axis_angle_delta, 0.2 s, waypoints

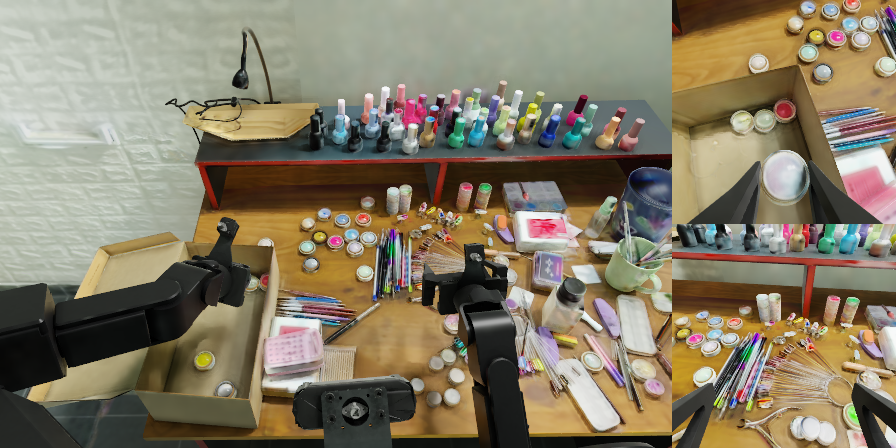R 446 -227 158, 95 1 -32, 1 -100 1, 99. L 468 168 152, 60 -26 -76, -40 -92 0, 33. Camera -42 19 855, 66 -4 -75, -9 -100 -2

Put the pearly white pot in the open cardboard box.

right gripper: 9.9
left position: -1.9 2.5 -2.2; rotation: 0.01 0.07 1.00 6.0; gripper: 0.0
